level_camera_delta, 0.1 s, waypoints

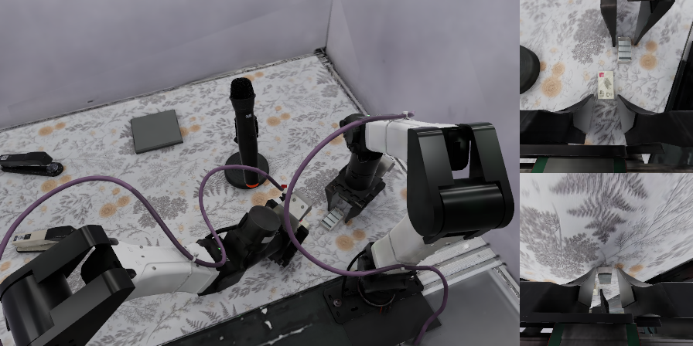R 184 715 397, 2 100 -2, 71 -3 -71, 42. L 56 710 333, 61 52 60, 70 1 -72, 50. Camera 729, -1 82 58, 100 1 0

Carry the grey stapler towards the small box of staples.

R493473502502500504501 L473468474503500495501
